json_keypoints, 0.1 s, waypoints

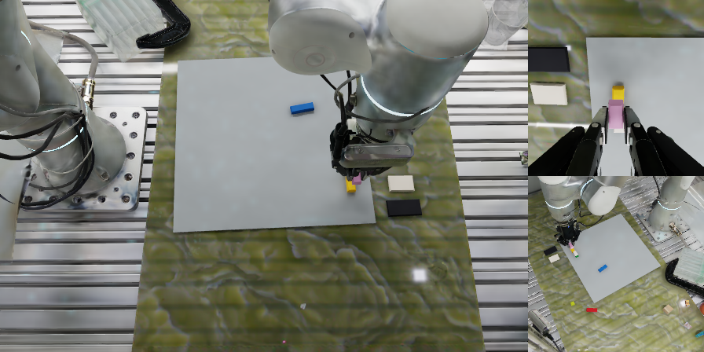R 522 -60 58, 1 0 -100, -100 -4 -1, 15. Camera 356 -357 827, 0 36 -93, 100 0 -1
{"arm": {"points": [521.0, -59.9, 178.4, 539.3, -58.8, 58.5, 504.5, -60.3, 58.3]}}

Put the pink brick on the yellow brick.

{"arm": {"points": [519.6, -59.9, 164.8, 529.5, -60.0, 44.8, 509.5, -60.8, 44.8]}}
